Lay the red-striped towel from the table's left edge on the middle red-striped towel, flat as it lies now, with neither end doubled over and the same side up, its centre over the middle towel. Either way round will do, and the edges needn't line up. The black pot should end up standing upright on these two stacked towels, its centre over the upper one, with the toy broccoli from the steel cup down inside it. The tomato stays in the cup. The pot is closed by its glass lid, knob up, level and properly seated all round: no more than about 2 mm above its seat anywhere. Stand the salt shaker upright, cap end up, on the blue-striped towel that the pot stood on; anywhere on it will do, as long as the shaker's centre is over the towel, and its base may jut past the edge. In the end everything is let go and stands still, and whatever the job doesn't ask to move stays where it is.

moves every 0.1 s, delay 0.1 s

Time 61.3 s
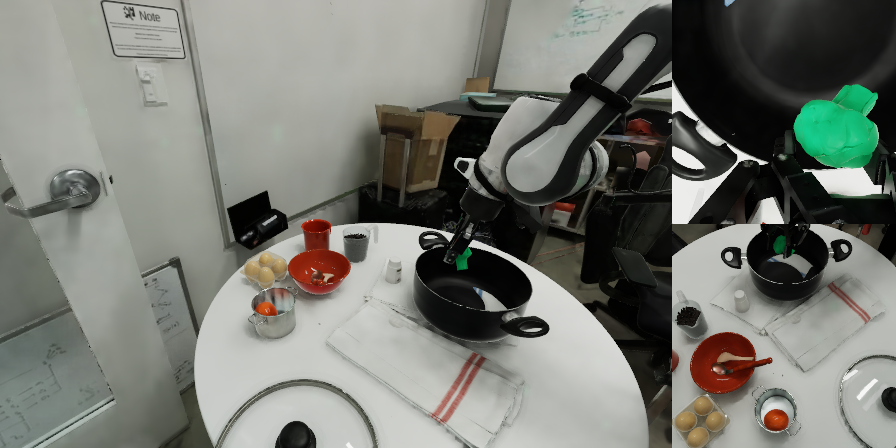C528 R565599400479597513457503410046e628455336

R525542501499508500490
R518547503500507501490
R514549506501506501490
R509544509501506501490
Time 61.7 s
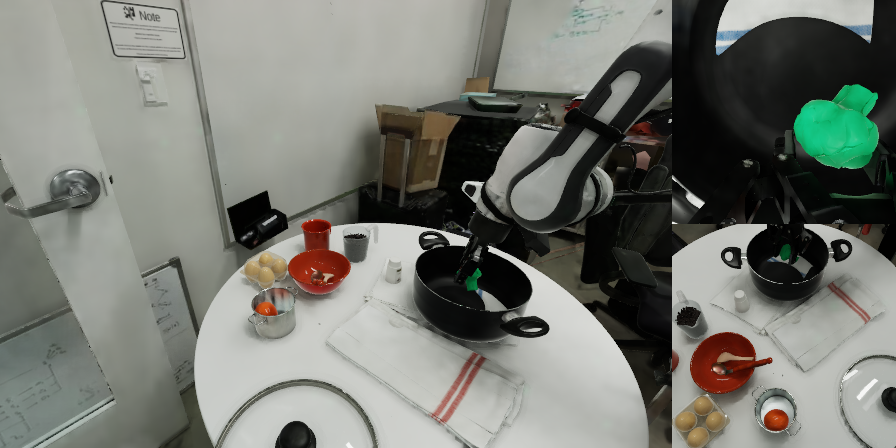C528 R569613397481597512455502411046e626462341

R507537511502505501490
R506522512502505501490
R507509512502504501490
R507500512502504501490
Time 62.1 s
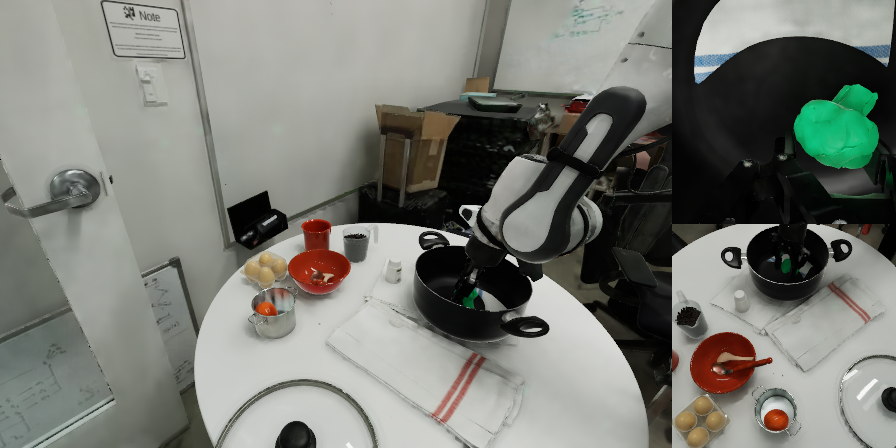C528 R569623397480597511454501411046e624470345

R508495511502504501490
R509494510502504501490
R510494509502504501490
R510495507501504500490
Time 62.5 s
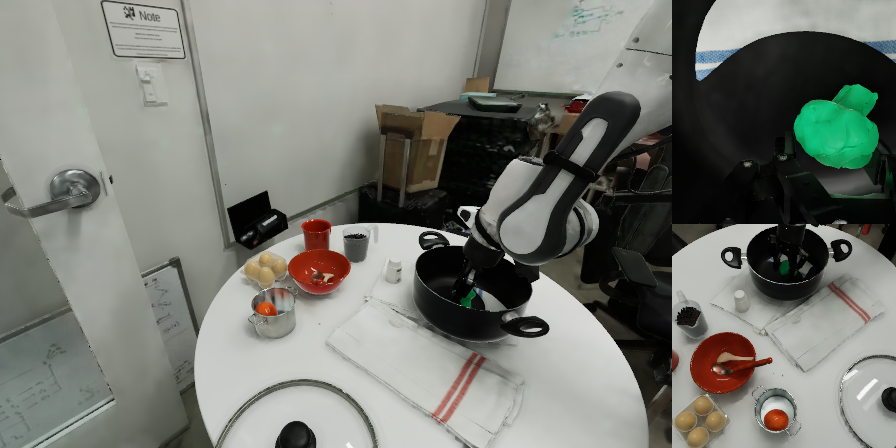C528 R569623399480597513453502412046e624471346

R508496503
R505496500
R503496498
R502496497
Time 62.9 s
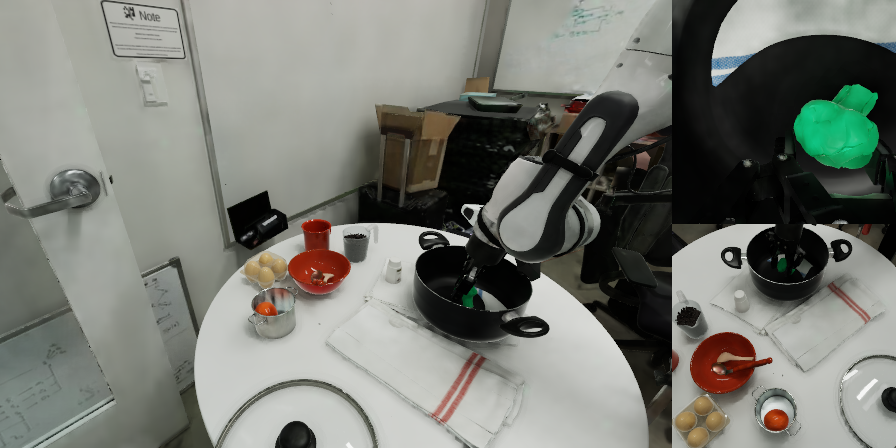C528 R571623401480597514450502413046e624471346

R502496497
R502497497
R501497498
R500498498
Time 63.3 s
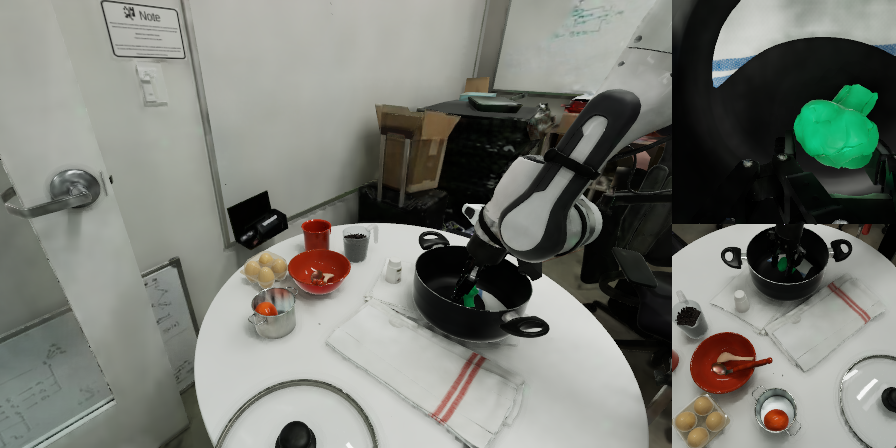C528 R571622400480597514450502413046e624470345

hold
hold
hold
hold
